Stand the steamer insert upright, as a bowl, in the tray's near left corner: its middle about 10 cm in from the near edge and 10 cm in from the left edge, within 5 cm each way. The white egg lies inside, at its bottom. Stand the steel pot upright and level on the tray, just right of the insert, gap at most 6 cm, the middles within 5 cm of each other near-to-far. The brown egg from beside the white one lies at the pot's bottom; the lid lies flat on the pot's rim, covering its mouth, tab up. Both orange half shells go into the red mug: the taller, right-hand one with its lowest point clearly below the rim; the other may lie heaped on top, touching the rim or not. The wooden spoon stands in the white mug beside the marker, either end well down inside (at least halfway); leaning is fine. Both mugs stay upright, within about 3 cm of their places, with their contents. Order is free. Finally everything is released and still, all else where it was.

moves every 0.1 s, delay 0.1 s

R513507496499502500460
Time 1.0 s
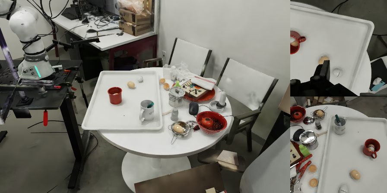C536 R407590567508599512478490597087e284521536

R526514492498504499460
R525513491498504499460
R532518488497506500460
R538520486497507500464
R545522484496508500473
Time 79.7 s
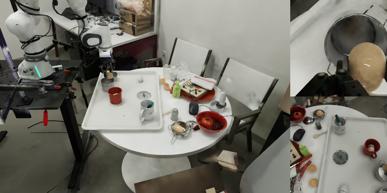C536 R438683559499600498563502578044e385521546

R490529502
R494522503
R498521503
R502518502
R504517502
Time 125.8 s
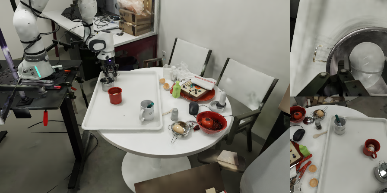C536 R436703590500600499596501529041e395537572

R500500502
R500500502
R500499502
hold
hold
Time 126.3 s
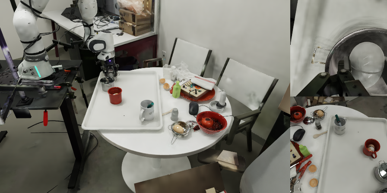C536 R436703590500600499596501528041e395537573

hold
hold
hold
R500500500500500500514
R500500500500500500507
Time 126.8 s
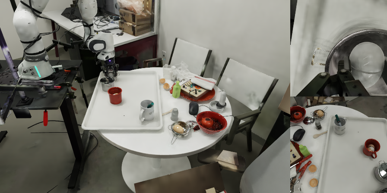C536 R436703590500600499596500527041e395537573

R500500500500500500507
hold
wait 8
R500488500
R500475500
R500463500
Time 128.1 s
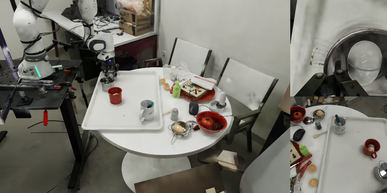C536 R437702590500600499596500527048e394537572

R498453498500499501500
R507453493499495501500
R516457488498492500500
R521464484498490500500
R528473479498489499500
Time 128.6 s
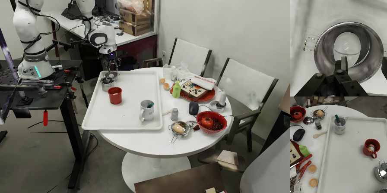C536 R444689591504600500595497531048e389529569

R535480478497487499500
R540484477497486499500
R531488482497489500500
R533491483497488500500
R536493483496487499500
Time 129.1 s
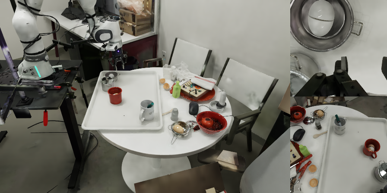C536 R457683586508600498590493542048e389528565

R542495482496485499500
R534498484496488500500
R536500483496487499500
R539501483496486499500
R544501481495484499500
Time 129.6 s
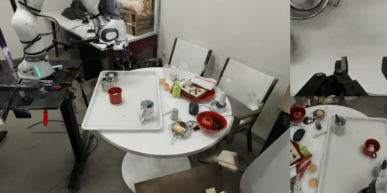C536 R471680582513599497583491555048e392530563

R536501483496487500500e513514497
R538502483495487499500e514515497
R540502484495486499500
R544502483494485499500
R536503484495488499500
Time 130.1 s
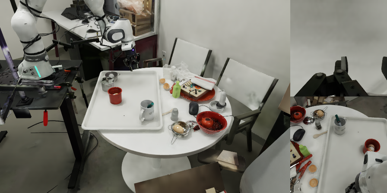C536 R483680578518598495574490566048e396534562

R539503482495487499500
R541504481494486499500
R547503480494485499500
R538504483495488500500
R540505484495488500500
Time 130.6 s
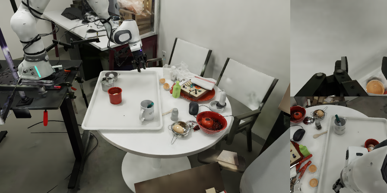C536 R498679573523597493564491577048e400539560

R542506485495487499500
R547506484494485499500
R538506486495488500500
R540507485495489500500
R543508485495488500500
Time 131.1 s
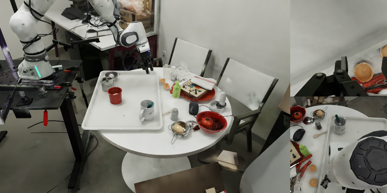C536 R513680568528595490551494586048e406548558

R549508484495487499500
R540508486496490500500
R539511485496491500500
R536512486496491500500
R535512487497492500500
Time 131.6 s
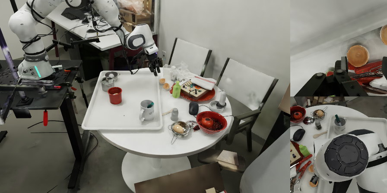C536 R526683565532594488541497591048e410557556

R532511488497493500500
R527509488498494501500
R521509490498495501500
R516510491498496501500
R513510492499496501500
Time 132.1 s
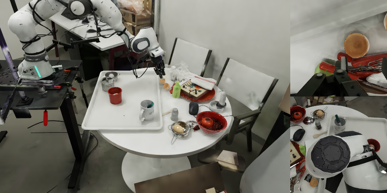C536 R533686563534593488536499593048e413566555

R510510492499497502500
R510509491499497502500
R510509491499497502500
R509507491499497501500
R507505492
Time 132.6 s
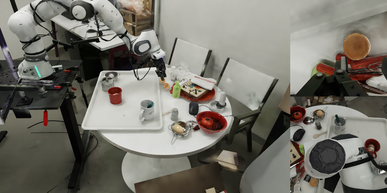C536 R535689563535593488535499594048e414570555

R506502492
R505500492
R505499492
R505499492
R503500493
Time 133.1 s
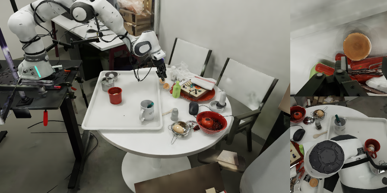C536 R536690562535593488534500594048e414572554

R502500495
hold
hold
R499500502
R499500502
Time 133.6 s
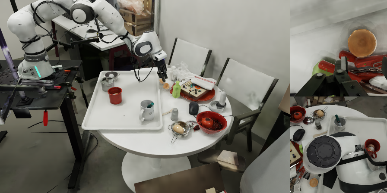C536 R537690561534593488533500595048e415573552

hold
hold
hold
R502510500500501501512
R504520499500501501512
R505519500500500500509
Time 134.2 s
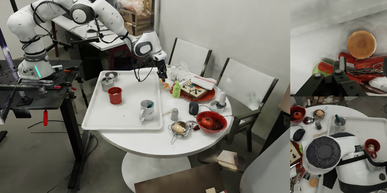C536 R537691561533594488533501594055e415574553

R507522501
R507521500
R508519500
R507514500
R507512499
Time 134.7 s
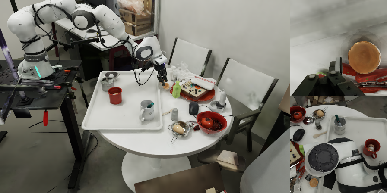C536 R537700561533594488533501595060e415582553

R507510499
R506509499
R506510499
R505510499
R505510499
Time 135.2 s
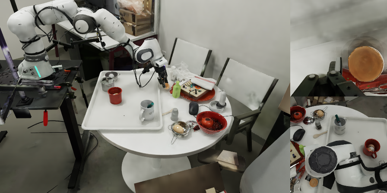C536 R538703560533593487532502595060e415587553

R504508500
R504505500
R503502500
R503500500
R502500500
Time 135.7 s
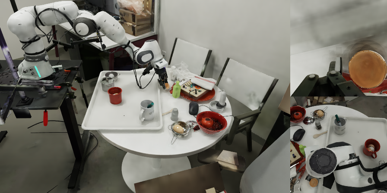C536 R539705560534593487532502595060e415590553

R502500501
hold
hold
hold
R500500500500501500460
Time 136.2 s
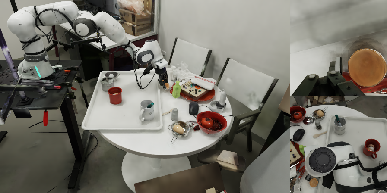C536 R540705560534593488533501595060e415591553

R500500500500500500460
R500500500500500500460
R500500500500500500460
R499500500500500500460
R499500500500500500460
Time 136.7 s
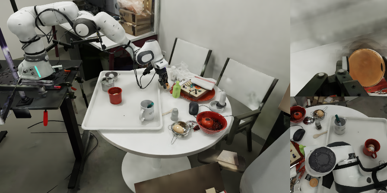C536 R540705560534593488533500594045e415591553

R499500500500500500460
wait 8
R499491500
R499481500
R491469496
R481459492
R469458486500500501490
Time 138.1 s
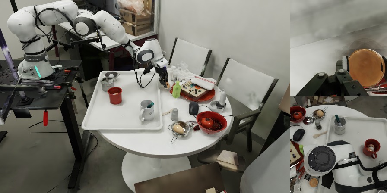C536 R540701560534593489533500595045e415586552

R458460481
R450464477499501503490
R456472481
R454474481
R452475480
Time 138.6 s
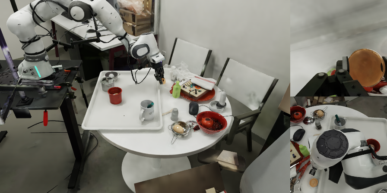C536 R530691555532594489532500595045e413567550

R448474478
R456477481500501500490
R454476481
R453475481500502501490
R449475479
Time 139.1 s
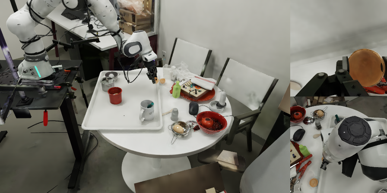C536 R518687549531595489532500595045e410554548

R458478483
R456478483500501500490
R454478482
R450477480501501500490
R458480483
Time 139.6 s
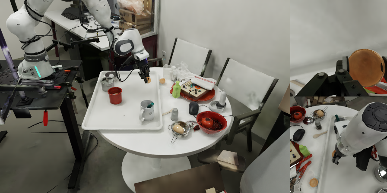C536 R503682543529595489532501595045e404542545

R457479483
R455479482501501500490
R450479481
R459482484e476471497
R457482483
